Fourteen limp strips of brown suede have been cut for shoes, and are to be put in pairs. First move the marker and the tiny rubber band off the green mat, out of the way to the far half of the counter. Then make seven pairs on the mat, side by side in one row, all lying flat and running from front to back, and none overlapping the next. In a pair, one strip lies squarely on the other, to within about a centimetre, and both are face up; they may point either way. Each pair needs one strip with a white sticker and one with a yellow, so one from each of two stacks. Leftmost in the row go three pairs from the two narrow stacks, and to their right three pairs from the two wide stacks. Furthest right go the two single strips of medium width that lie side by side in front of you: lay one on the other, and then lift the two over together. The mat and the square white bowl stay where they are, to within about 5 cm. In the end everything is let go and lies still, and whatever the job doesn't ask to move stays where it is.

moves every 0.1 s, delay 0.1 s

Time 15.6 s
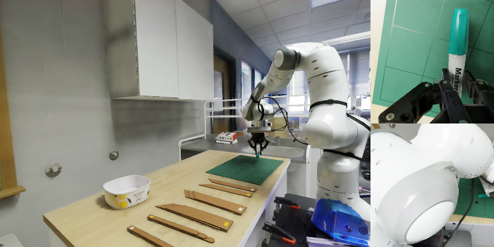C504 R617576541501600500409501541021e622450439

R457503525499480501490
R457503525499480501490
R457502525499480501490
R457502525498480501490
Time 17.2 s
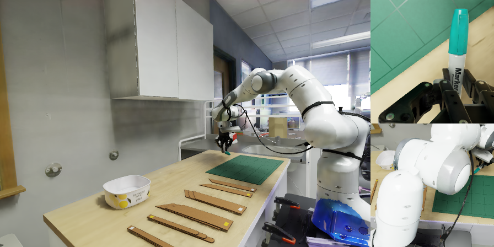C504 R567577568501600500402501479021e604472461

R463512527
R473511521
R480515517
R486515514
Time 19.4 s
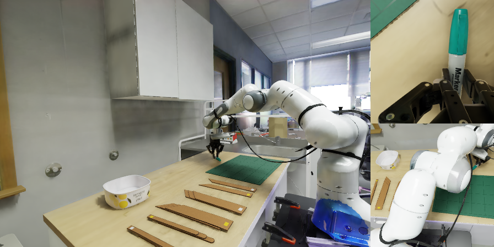C504 R554589576502600500402502479021e598491470

hold
hold
hold
hold
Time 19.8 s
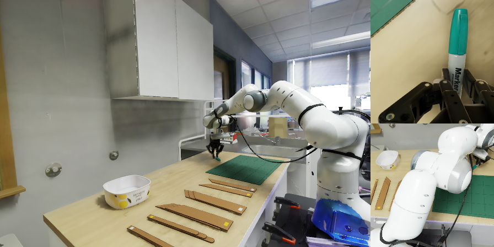C504 R554589576501600500402501479021e598491470

hold
R501501500500500500522
R501501500500500500522
R501501500500500500522
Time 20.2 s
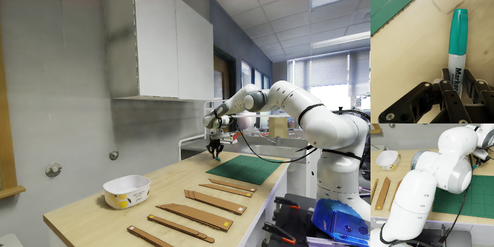C504 R554590577501600500402501479024e598492470

R501499500500500500514
R500497499500499500506
R500496499
R500496499
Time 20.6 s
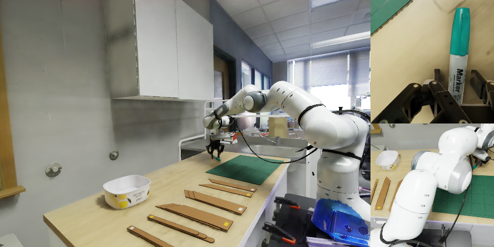C504 R554591577501600500402501479042e598492471

R500496499
R500496499
R500496499
R500497498
R501497498
R501485498
R501472497
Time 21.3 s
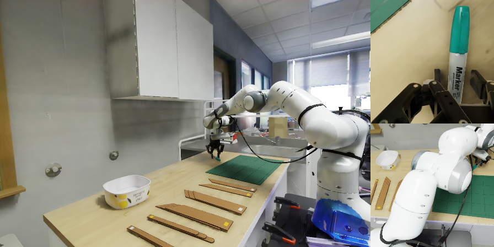C504 R554590577501600500402501479042e598491470

R505462491499498500500
R509457484499497499500
R517464472498491499500
R524474460498486499500
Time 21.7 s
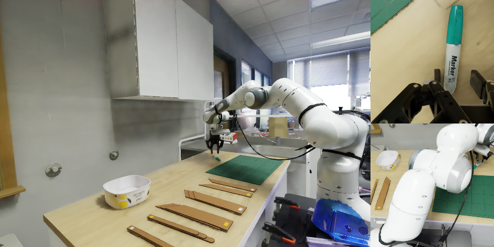C504 R554580578500600502403500476042e599487468

R529486450497482499500
R531494446498480499500
R532499444499479499500
R533501443499479500500
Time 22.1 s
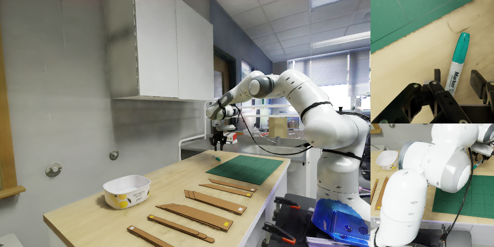C504 R560574568501600501408501460042e603474462

R533501443499479500500
R533500443500479500500
R533499444500479500500
R532498445501479501500
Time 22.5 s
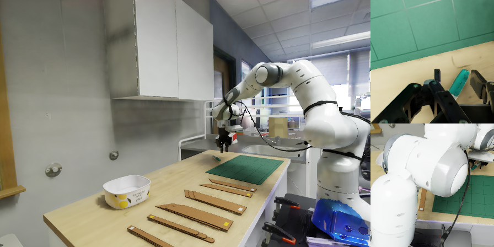C504 R568575556501600500419501441042e608464454

R532498446501479501500
R533498447501479501500
R532502448501483500500
R532505450501487500500
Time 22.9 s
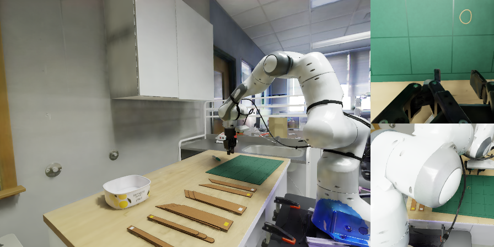C504 R576575542501600500434500425042e613455445

R528513456501493500500
R524519462501496501500
R517515474
R512518482
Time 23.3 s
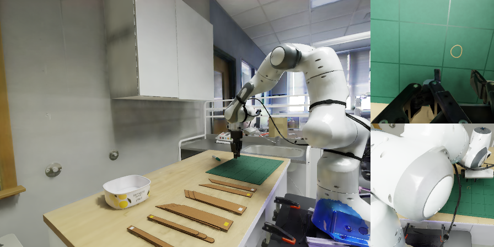C504 R582579531501600499441500419042e617451438

R508518489
R506515493
R504516496
R503516499
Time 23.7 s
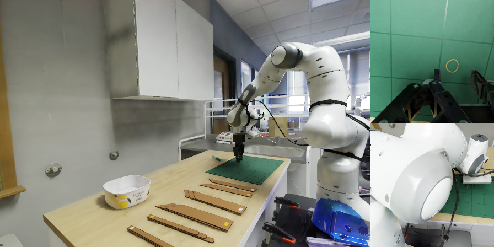C504 R584583527501600500442500419042e617450438

R503516501
R502517502
R502517502
R502514502
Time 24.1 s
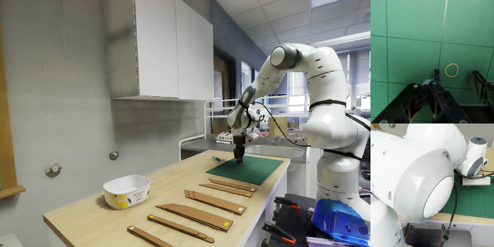C504 R584586527501600500442500419042e617451438

R502512502
R502509503
R502509503
R502509503
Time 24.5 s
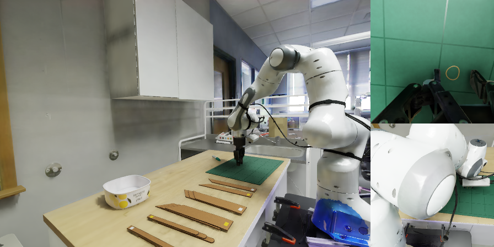C504 R584588527501600500442500419042e616452440

R502509503
R503509502
R503509502
R502510502
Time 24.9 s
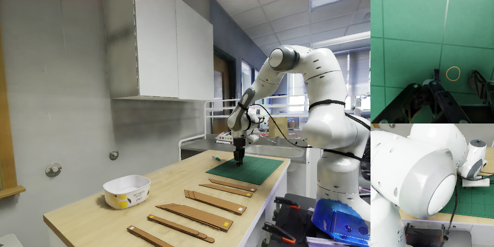C504 R584589527501600500442500419042e616452440

R502509502
R502508502
R502507502
R502506502
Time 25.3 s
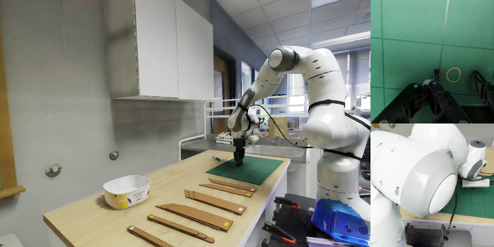C504 R584590527501600500442500419042e616452441

R502506502
R502506502
R502506502
R502506502
R502506502
R502506502
R502506502
R502506502
R502506502
R502503502
R502500502
R502500502501501500460
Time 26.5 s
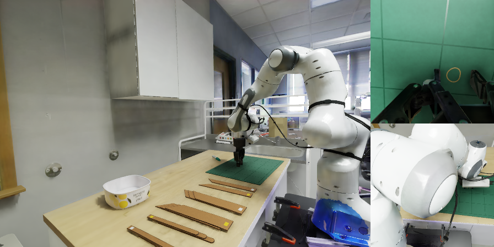C504 R584590527501600500442500419042e616452441

R502500502501501500460
R502500502500501500460
R500501498499501500469
R498502496499500500479
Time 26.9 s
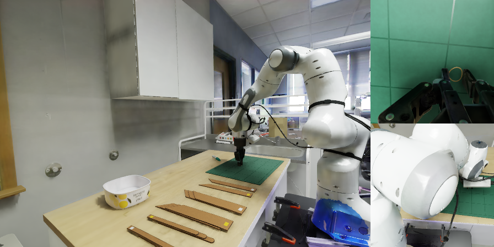C504 R586589528500600501441501419020e617452441

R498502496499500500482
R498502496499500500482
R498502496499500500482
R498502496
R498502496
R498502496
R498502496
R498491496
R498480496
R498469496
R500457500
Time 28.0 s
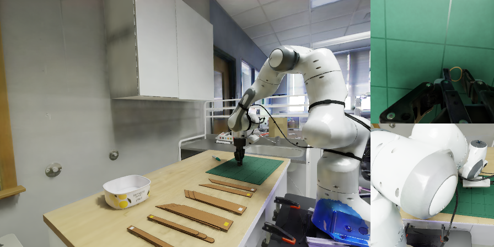C504 R585589527501600500442500419018e617452440

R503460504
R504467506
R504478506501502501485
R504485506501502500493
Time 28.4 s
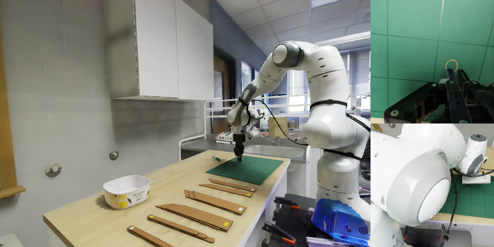C504 R584582526501600500442500418004e618449436

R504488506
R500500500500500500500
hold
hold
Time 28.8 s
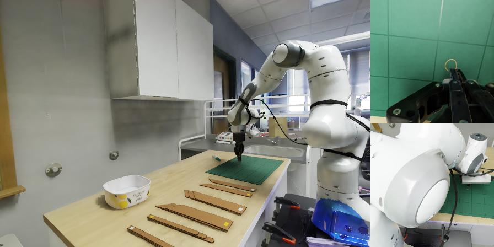C504 R584581526501600499442500418000e618449435

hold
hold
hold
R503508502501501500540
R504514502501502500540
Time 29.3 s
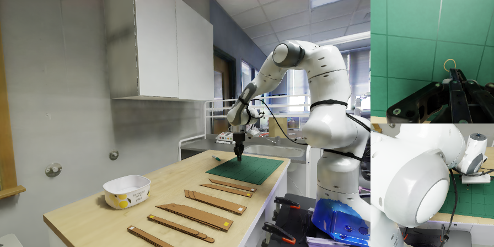C504 R584581525501600499442500418001e618449436

R503515503501502500539
R502517504502502501530
R500516505503502501522
R499514505503502501513
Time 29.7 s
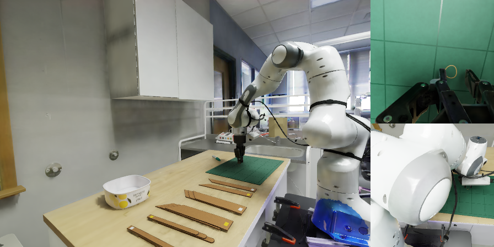C504 R585585525501600498442499419033e617450437

R499513505503502501505
R499512505
R499510506
R499508505
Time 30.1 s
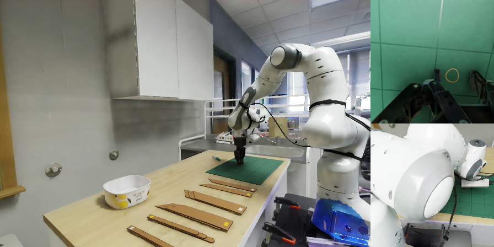C504 R585588525501600499441500419042e617451439

R499507506
R499506505
R499506505
R499506505
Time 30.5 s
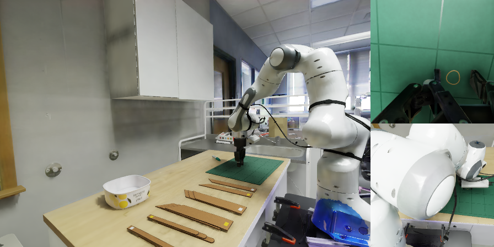C504 R585590525501600499441500419042e617451439

R499505505
R499504505
R499504505
R499504505
R500504505
R500504504
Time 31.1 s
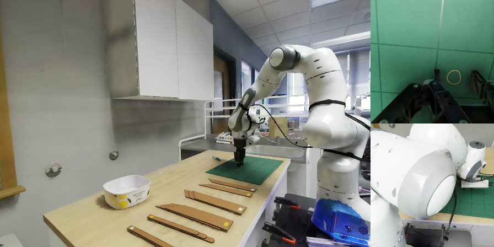C504 R585590525500600500441500420042e617451440

R500504504
R500504504
R500504504
R500504504
R500504504
R500504504
R500504504
R500504504
R500502504
R500500504
R500500504501500500460
R500500504501500500460
R499500503501500500461
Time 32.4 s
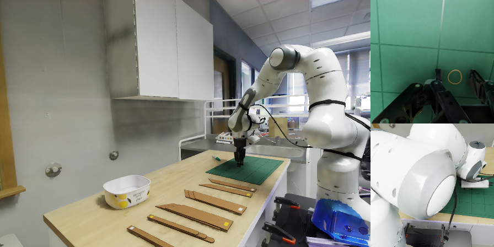C504 R585590526500600500440500420034e617451440

R497501499500499500470
R495502497499499500479
R496502497499499500482
R497502498499499500482
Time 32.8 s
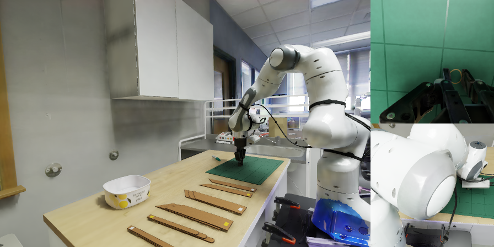C504 R586589526500600501440501420018e617451440

R497502498499499500482
R497502498
R498502498
R498502498
R498502498
R498491498
R498480498
R498469498
R501457500
R504460502
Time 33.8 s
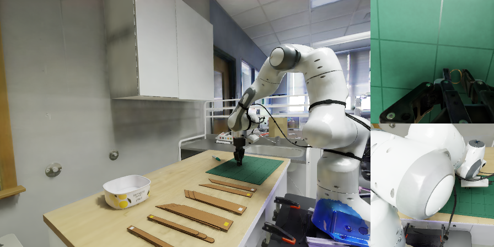C504 R584588525500600500441500419018e617451439

R506468502
R506479501
R506486500
R506490501
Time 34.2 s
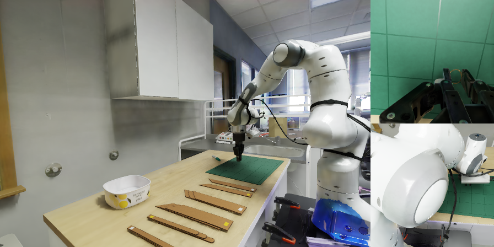C504 R583581526500600501441501419018e618449435

R506493502
R505496502
R504499502
R502501501
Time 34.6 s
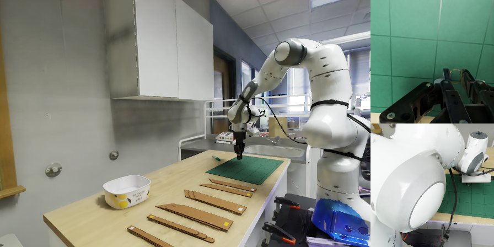C504 R584578526500600500440500420018e619448433

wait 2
R486501502
R473502503
R460502504
R451504506
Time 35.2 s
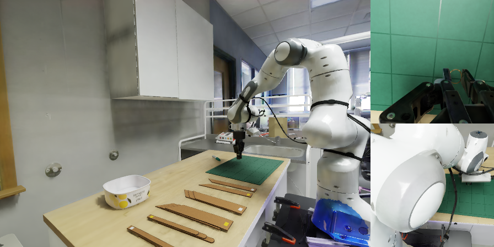C504 R582578526500600501441501419018e618448434

R446506507
R445508509
R448508510
R448509510
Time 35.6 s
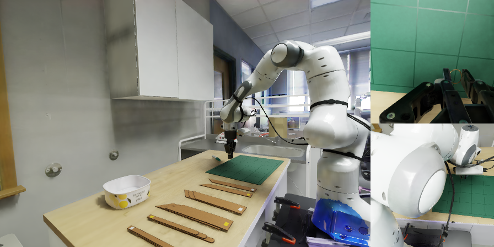C504 R568577526499600501442500419018e614450436

R448509511
R449508511
R448508511
R448509512
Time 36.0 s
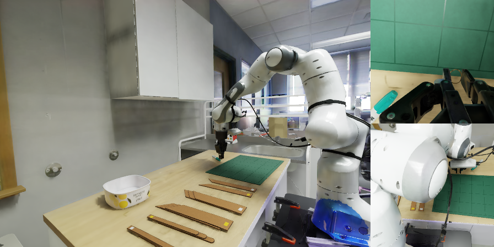C504 R554577528498600500442499419018e609453440

R450509512501501497490
R450512512501501497490
R451515512501501497490
R455516511
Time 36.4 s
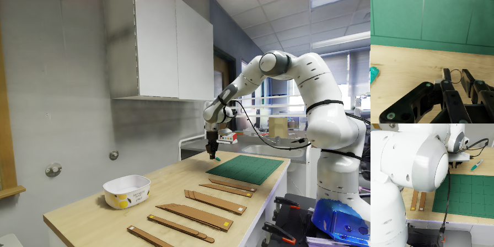C504 R540577529498600500442499419018e604458444

R466515511501502498490
R474518510501502498490
R480520509501502498490
R482520508501501497490
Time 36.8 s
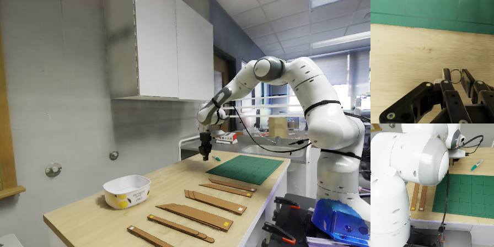C504 R531580530498600499441498419018e599462447

R485517506501501497490
R488517505502501498490
R491516504
R493516504
